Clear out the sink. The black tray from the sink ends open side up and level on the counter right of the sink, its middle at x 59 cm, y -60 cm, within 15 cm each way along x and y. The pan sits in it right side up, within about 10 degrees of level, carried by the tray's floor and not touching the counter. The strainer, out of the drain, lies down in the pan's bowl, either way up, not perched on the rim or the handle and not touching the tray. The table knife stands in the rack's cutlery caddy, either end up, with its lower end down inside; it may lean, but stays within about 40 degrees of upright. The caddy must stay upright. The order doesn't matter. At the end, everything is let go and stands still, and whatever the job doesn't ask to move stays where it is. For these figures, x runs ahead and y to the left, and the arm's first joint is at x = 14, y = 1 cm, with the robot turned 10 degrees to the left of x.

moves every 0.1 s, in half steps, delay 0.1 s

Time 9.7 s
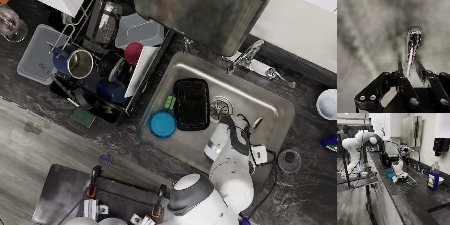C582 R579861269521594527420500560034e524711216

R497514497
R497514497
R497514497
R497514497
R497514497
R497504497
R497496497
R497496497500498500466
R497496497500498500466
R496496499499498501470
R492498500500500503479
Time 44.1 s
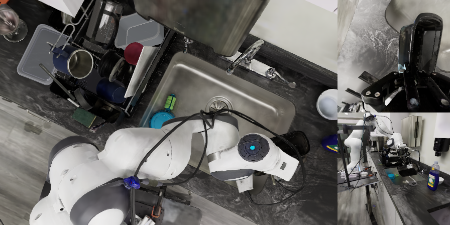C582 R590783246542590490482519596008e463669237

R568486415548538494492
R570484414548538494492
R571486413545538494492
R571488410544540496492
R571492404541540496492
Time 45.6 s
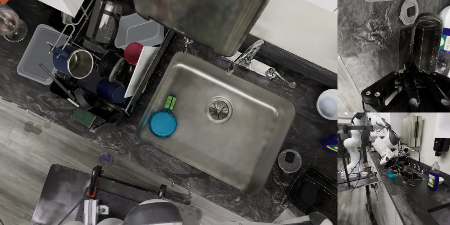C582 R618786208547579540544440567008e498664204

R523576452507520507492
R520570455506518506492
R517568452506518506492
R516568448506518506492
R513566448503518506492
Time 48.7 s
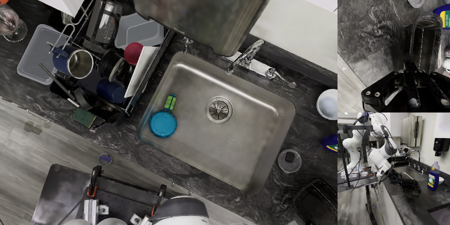C582 R623801198550576542557435550008e511675204

R499496501
hold
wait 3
R500524500
R500544500
R500554500
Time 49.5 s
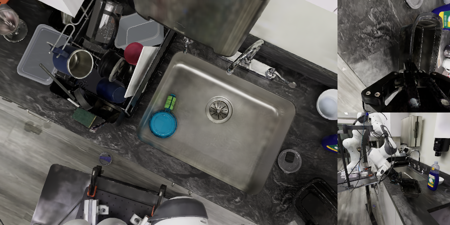C582 R623801199550576542558435549008e510675204

R504560499499500499492
R508560497
R513552496
R518542496497498494492
R523536494499498493492
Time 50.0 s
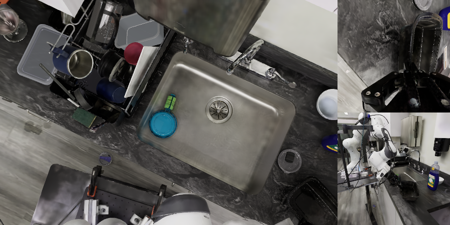C582 R620809199549577542560436548008e512678206

R523534494499496493492
R523534494499496493492
R523534494499496496492
R523532494500496494492
R523528494500496494524
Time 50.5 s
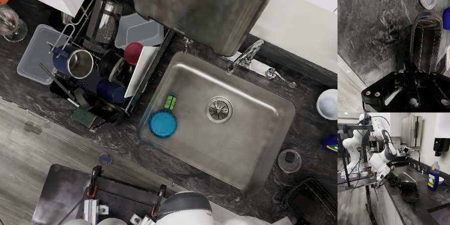C582 R620812199550577541560436548008e514680207

R521522496500496494524
R521518496500496494523
R521516496500496494513
R521516496500496494500
R520516497500496494500
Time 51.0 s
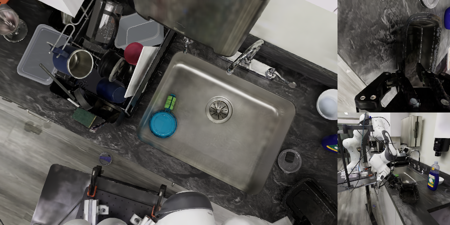C582 R621813199550577541560436548032e515681207

R516516496
R511512497
R507508501
R503500503
R501498504
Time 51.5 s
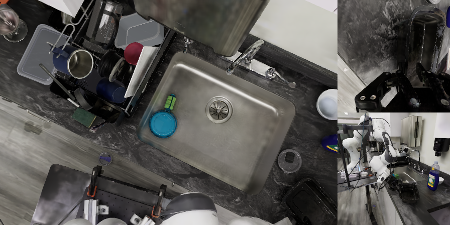C582 R623816198551576541558435549032e517684206

R497496503
R497496503
R496496501
R497496500
R497496500
R497496500
R497496500
R497496500
R497496500
R497496500
R497496500
R497496500
R497496500
R497498500
R496498499
R494500500
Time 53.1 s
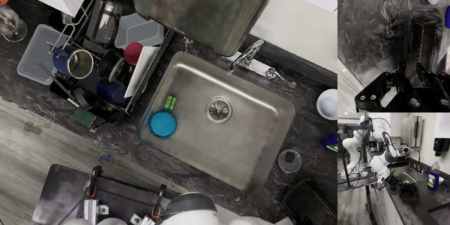C582 R623815199551575542557434549032e517684206

R496500499
hold
hold
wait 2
R475466486
R451432470500496500500
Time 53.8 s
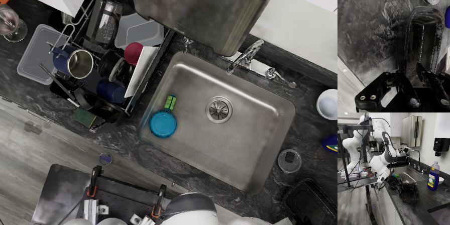C582 R623815198551575542557434549032e516682205

R434420493497484500500
R425420524499472499500
R432438545499468499500
R433456563496464499500
R436468572493460499500
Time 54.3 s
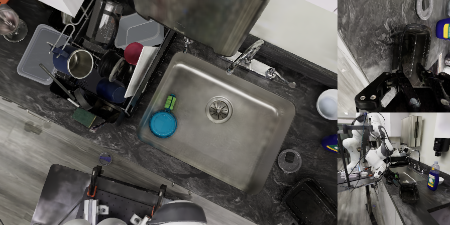C582 R613803199546575547552434555032e508672202

R448476564493464499500
R450476564493462499500
R450474566494460497500
R459476555494464497500
R456474558494462497500
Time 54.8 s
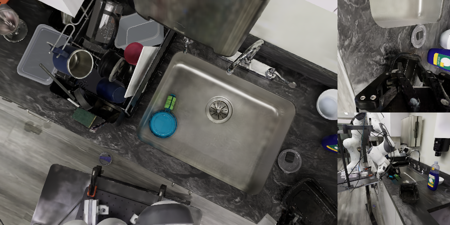C582 R604800211535577554539436566032e502667203

R455472562493460496500
R462476555493464496500
R457478559493462496500
R452480565493458496500
R460484551494466497500
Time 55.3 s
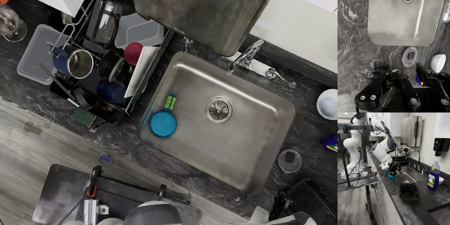C582 R595795224521578559520437575032e497663203

R457488554494462497500
R452492559493458496500
R463494545494466494500
R459500549494462494494
R452504554494458494494
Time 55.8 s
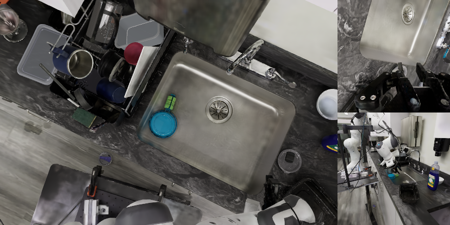C582 R586794234509579561503439579032e494661204

R463504540494466497500
R460510542493464496500
R452514545493458496500
R466512534494466494500
R462518538494462494495
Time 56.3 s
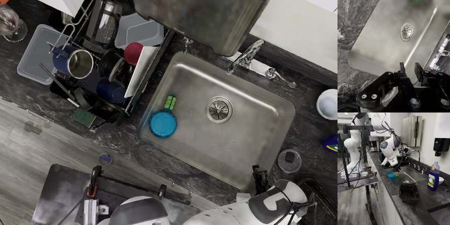C582 R575796244494580559482441579026e493661206

R455526539494458494495
R466524531494466494500
R462530535493464496500
R457536539493458496500
R470532530493466496500
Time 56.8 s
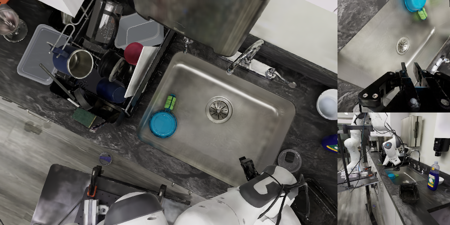C582 R565798251482581555464442573021e492661208

R467538535493462496494
R462542541492456494494
R476536532493466496500
R472538540493462496500
R469542545492458494500
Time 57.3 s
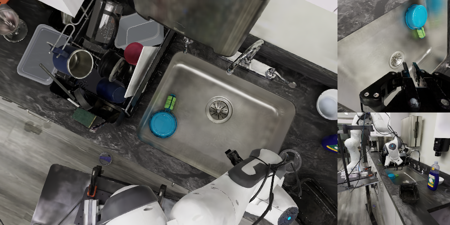C582 R554803258471583548448444565015e491663212

R482534535493464496500
R477538542493462496493
R470542547493456496493
R483536537494466494500
R476542544494462494500
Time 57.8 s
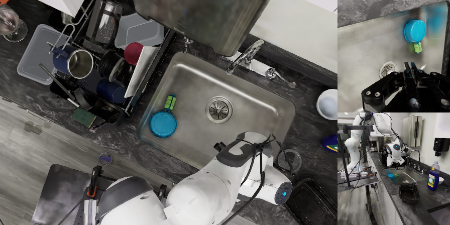C582 R544807264462584538434446552007e491665216

R470544547494458494500
R483538540494464494500
R477546542494464494495
R473554544494462494495
R474556542496464496500
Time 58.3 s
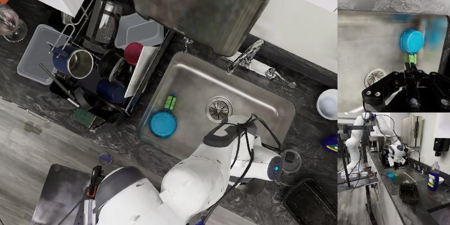C582 R534812270455585527423448538004e490667222

R470568544496466496500
R470576541494468494500
R467586541494470494500
R487570532496478493497
R490578533497480492497
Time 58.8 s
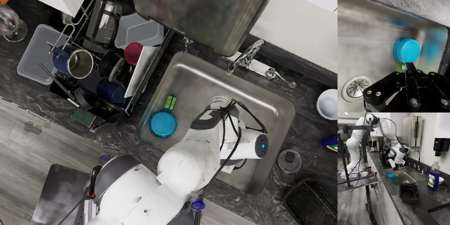C582 R523821276450585516418447523002e490672229

R490584530499482490498
R486588531499482490500
R491578528499486490500
R494574528500488492500
R500566528500488492500
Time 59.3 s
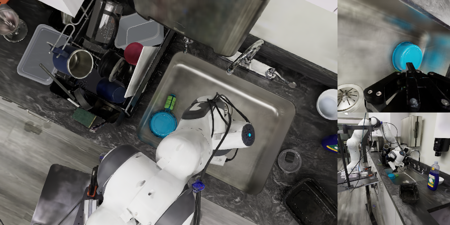C582 R515831278449585509416448516000e490678235

R503562528500490492500
R504556530503492492500
R506552528503494492500
R508548525503494492500
R511544525503496492500
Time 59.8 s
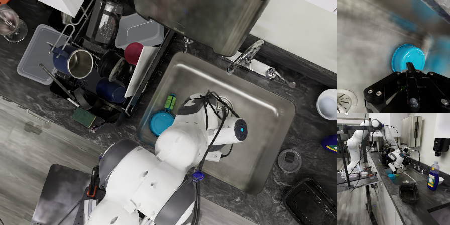C582 R512837279449586506415448512000e490682238

R511542525501496493500
R510540527501496493500
R510542527503496492500
R511538525503498492500
R515532524503498492500
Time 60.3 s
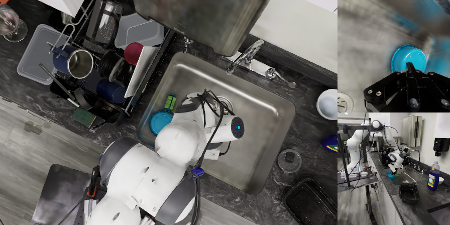C582 R510841280449586504415449510000e491685240

R517528523503500492500
R520526523504500493500
R520524523504500493500
R520524523503500494500
R514522520
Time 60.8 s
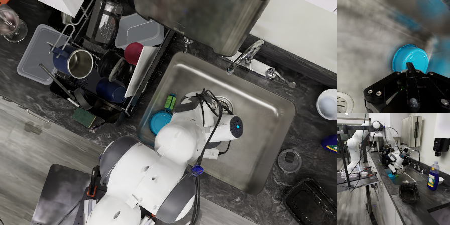C582 R510842280450586504414449509000e491685240

R508518514
R506512508
R503504503
hold
R500494500
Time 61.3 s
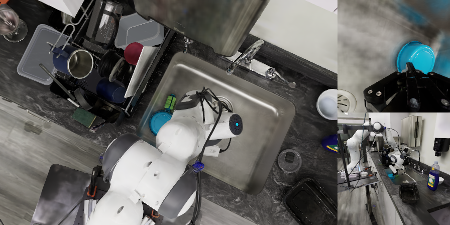C582 R512845283451587505413451509000e491689242

R500494497
R500494497
R500494497
R500494497
R500494497
R500494497
R500494497
R499514496
R497536497
R497556497
R499570499
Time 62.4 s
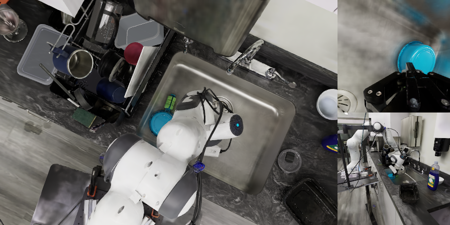C582 R512846283451587505413451509000e492689242

R501566501
R493550510501500507500
R483534517503500514500
R486522517503500514500
R480514517503500517500
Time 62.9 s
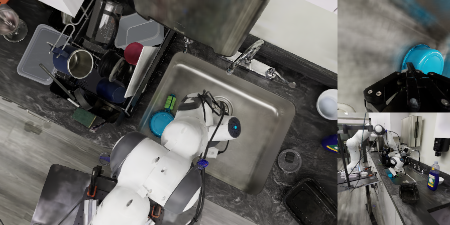C582 R511853282450586505414450509000e494695243

R479512516503500520500
R476512515501500521500
R475512514501500521500
R476514513501498521500
R473514513501498521500
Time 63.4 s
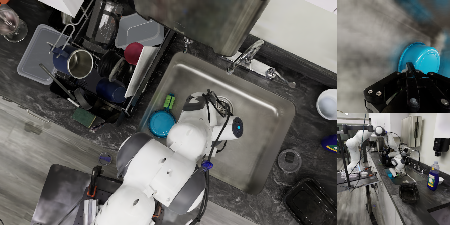C582 R508853284442581507419441509000e497698243

R476512510500498520500
R482512507500498514500
R486512506500498511500
R484510504499498510500
R486510503499498507500
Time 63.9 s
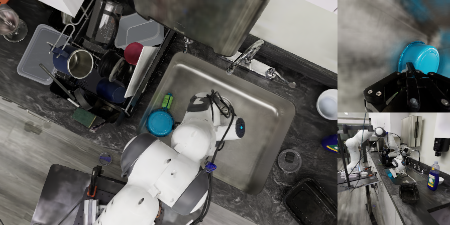C582 R506854285437577508423437508000e500700242

R486510503499498507500
R484510501497498506500
R484508501497496506500
R486506500
R484504499
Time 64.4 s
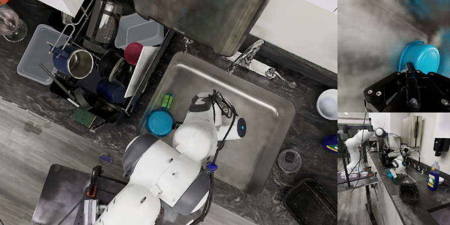C582 R506855286435576508424435508000e500702243

R484504499
R484504499
R484504499
R484504499
R484504499
R484504499
R484504499
R483494497499500516514
R483486494500500528514
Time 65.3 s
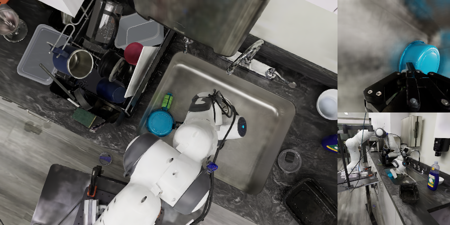C582 R506855286435576507425435507000e501702243

R477478494498502541524
R470476499497504548514
R469478503491506545520
R466478508487508544511
R466480511484508535507
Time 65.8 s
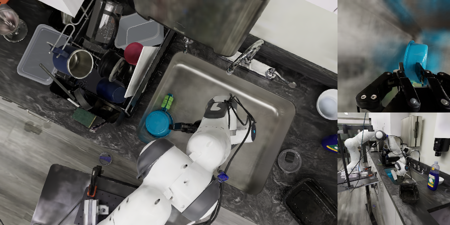C582 R504849284419557510443418508031e508709239

R467480510483506528500
R472484508482506518506
R479486507483506511500
R480488508483506506508
R483488511483506503505
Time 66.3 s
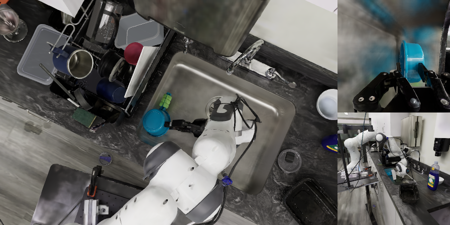C582 R500844286410543510458410514040e511714237

R484484513483506500509
R483480514482506499505
R477472514480508497510
R479466513477508494505
R483472506482506493500
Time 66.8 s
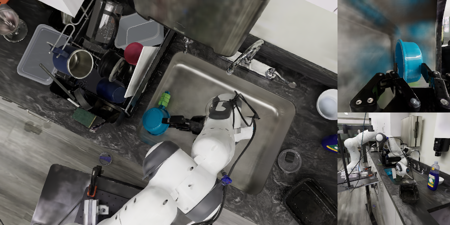C582 R498842288410542510461410520051e510714238

R490478501486506491500
R497484497489506491500
R503490494490506493500
R507492493492506491500
R508494494492506491500
